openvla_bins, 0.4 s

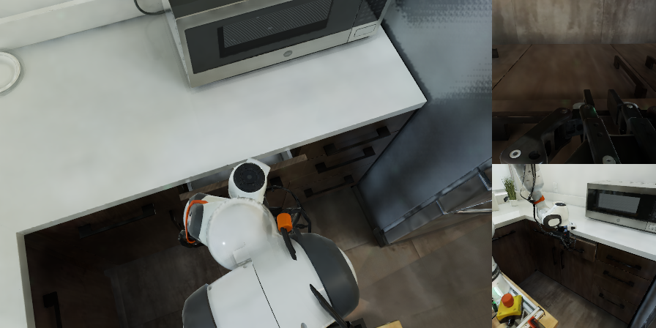R -10 120 1144, -5 27 96, -95 30 -13, 22. Camera 982, 0 -38 -92

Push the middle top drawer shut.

122 112 134 128 127 129 64
